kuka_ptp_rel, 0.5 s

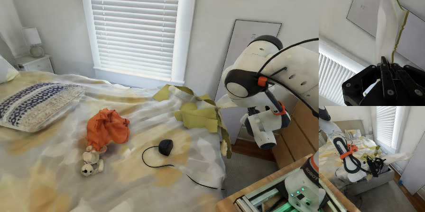R joints 38 67 -37 -140 -134 95 96, 515 -248 164, 85 -51 12, -17 -48 -86, 5. Camera -68 646 712, 75 -35 -56, -40 -91 4

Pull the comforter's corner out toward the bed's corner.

PTP_REL {A1 -0.41, A2 1.13, A3 0.61, A4 0.91, A5 0.68, A6 -0.52, A7 -0.16}
GRIP(0.0)
